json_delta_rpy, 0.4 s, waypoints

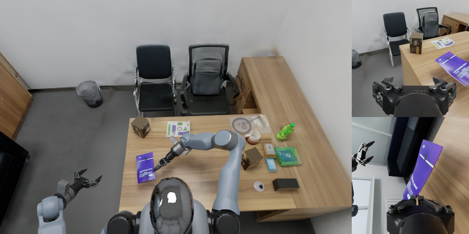R 336 126 132, -51 74 -44, 37 -28 -89, 5. L 296 459 242, 74 -29 -60, -37 -93 -1, 103. Camera -89 -14 1349, 57 0 -82, -1 -100 -1

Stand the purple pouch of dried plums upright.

{"right": {"position": {"x": 22.3, "y": 9.1, "z": -5.7}, "rotation": {"roll": 7.0, "pitch": -25.7, "yaw": 0.2}, "grip": 0.00}}
